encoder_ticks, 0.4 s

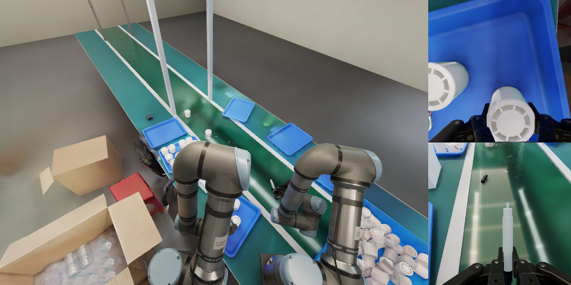R joints -101 -146 -140 52 120 -35, 450 -314 98, 59 39 -71, 56 -83 0, 14. L joints -104 -130 -155 14 90 -233, 234 34 44, -1 0 -100, -63 77 0, 56. Camera -45 71 1126, 65 1 -76, 3 -100 1
901,389,450,2636,3412,1645,14,870,572,289,2211,3070,-602,56

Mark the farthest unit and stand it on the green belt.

901,389,450,2636,3412,1645,0,901,803,447,1767,2992,-512,16
